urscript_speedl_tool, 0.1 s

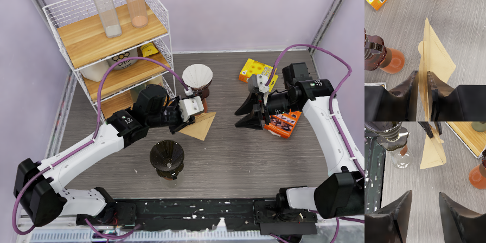R 141 692 404, -94 35 3, 5 4 100, 39. L 3 723 426, 81 47 36, 27 24 -93, 11. Camera 958, -3 87 50, 100 4 0

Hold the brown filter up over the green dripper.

speedl(in_tool([-0.012, 0.042, 0.042, -0.03, 0.04, 0.09]), a=5) # right
rq_move(138) # right
speedl(in_tool([0.033, 0.021, 0.002, -0.01, 0.10, 0.39]), a=5) # left
rq_move(235) # left
